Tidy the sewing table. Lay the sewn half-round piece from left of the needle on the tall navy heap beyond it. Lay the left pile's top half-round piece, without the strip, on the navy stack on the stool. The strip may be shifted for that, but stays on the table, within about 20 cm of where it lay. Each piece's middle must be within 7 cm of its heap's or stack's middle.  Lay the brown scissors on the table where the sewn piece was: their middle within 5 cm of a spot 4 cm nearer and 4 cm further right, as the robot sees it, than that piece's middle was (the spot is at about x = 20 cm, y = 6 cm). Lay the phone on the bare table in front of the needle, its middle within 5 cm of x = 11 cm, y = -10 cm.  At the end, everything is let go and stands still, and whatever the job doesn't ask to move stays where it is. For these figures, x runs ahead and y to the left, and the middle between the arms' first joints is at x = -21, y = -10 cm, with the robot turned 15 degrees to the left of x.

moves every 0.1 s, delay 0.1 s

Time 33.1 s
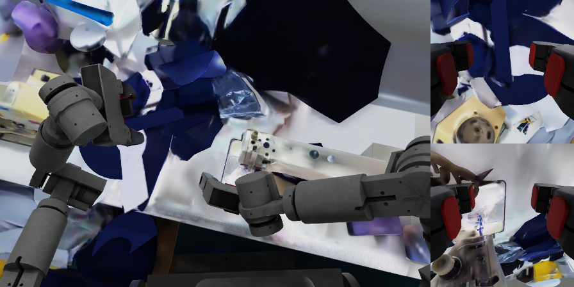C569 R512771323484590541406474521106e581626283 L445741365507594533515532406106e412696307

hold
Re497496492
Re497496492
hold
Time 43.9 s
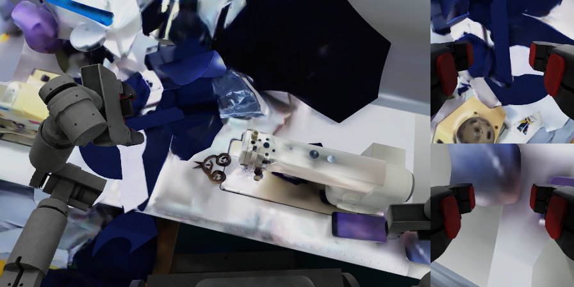C569 R654771287533594496406533504106e665624270 L445741365507594533515532406106e412696307

R487500495500504500500
R485500495500505500500
R484500494500506500500
R481500495500506500500
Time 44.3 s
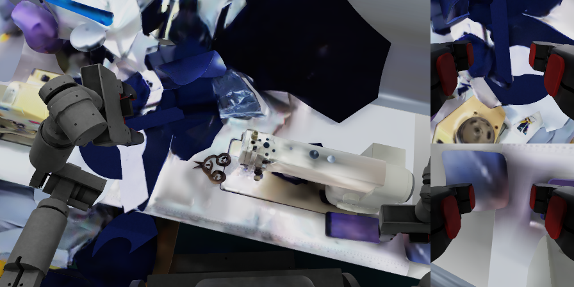C569 R648771284533594494406533511106e659621274 L445741365507594533515532406106e412696307

R478500496500505500500e470490512
R476500498500503500500e467489511
R477499501
R474500503500502500500
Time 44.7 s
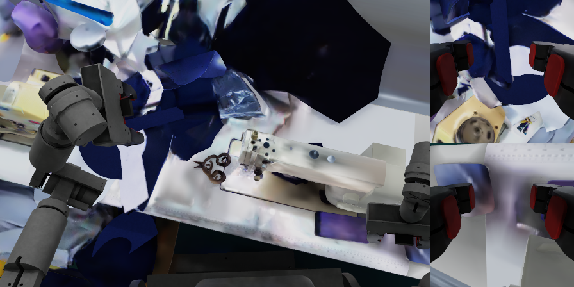C569 R639771283533594492407534517106e648618278 L445741365507594533515532406106e412696307

R471501503500503501500
R471502504500503503500
R472502504501503504500e483496502
R471502505501503504500e482495501
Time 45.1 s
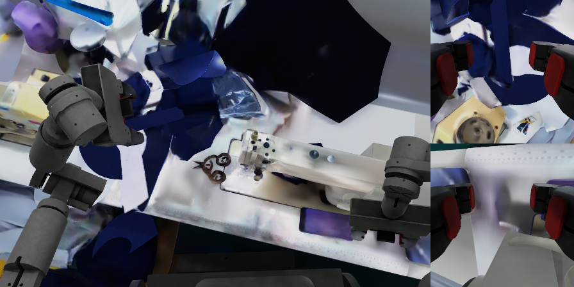C569 R627772284530595491407531521106e640617282 L445741365507594533515532406106e412696307

R471502508501503503500
R472501508501502503500
R472501508501502503500
R472501509
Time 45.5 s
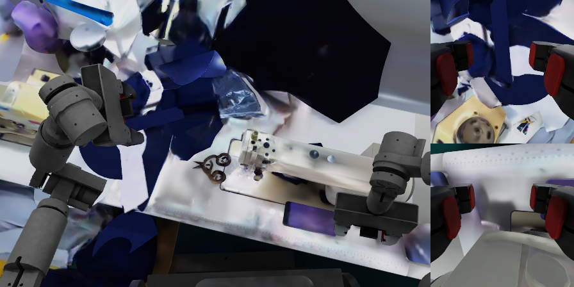C569 R615772287525597491407526525106e633616284 L445741365507594533515532406106e412696307

R472501509500500502500
R472501509
R472501509501500501500e475499502
R472501508e473498500
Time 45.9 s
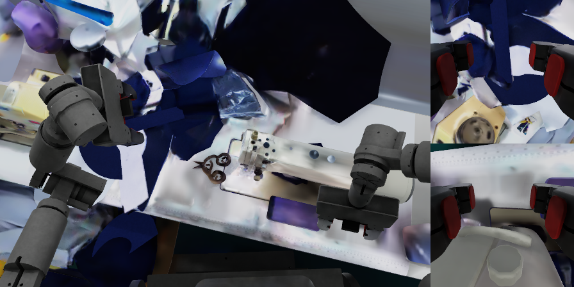C569 R602773290522597492406523526106e626618287 L445741365507594533515532406106e412696307

R472501508500500501500
R472501508
R472501507500500501500
R472500506500501501500
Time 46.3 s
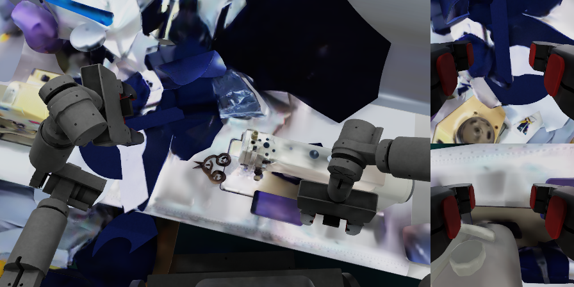C569 R590773294521598492406522526106e615619288 L445741365507594533515532406106e412696307

R472500506e474503500
R472500505500502500500e473503499
R473500504
R481500503500501500500
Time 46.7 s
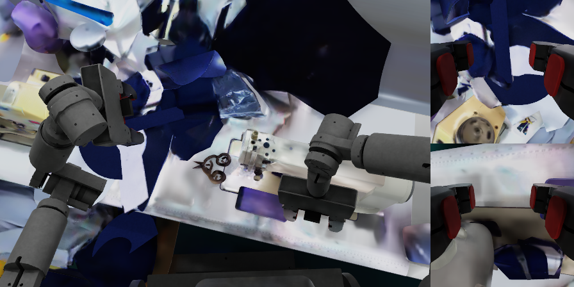C569 R578773297520598492406521528106e606620289 L445741365507594533515532406106e412696307

R488501501
R497499499
R503498498
R505485497
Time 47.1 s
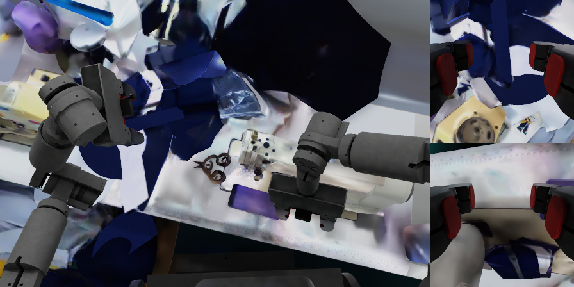C569 R574773297520598492407521529106e603621289 L445741365507594533515532406106e412696307

R505474495
R504468494
R503465493
R501474495
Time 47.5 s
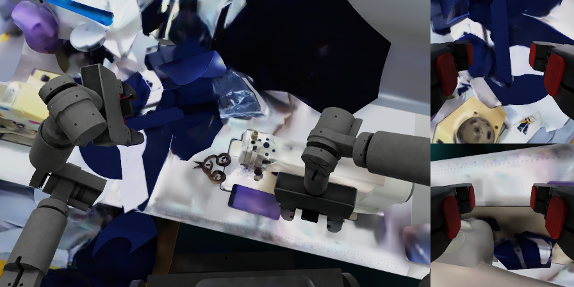C569 R576762295520598492407521529106e607616284 L445741365507594533515532406106e412696307

R501484497e501491487
R501493499e499494491
R500498500
hold
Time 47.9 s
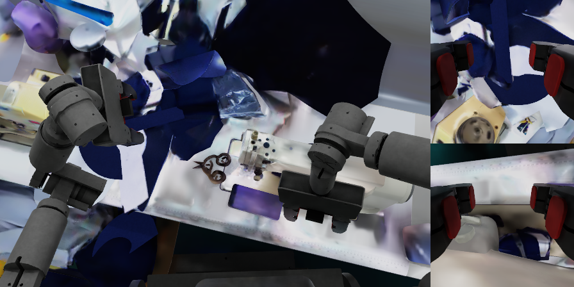C569 R576756293520598492407521529106e609613280 L445741365507594533515532406106e412696307

hold
hold
hold
hold
